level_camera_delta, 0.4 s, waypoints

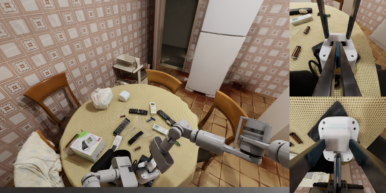R 38 809 286, -32 94 -10, 40 3 -92, 53. L -9 801 265, 72 62 33, 42 0 -91, 0. Base. Camera 879, 0 66 75, 100 0 0

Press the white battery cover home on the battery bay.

R500500500500500500493 L501503499500500500500 B500500500
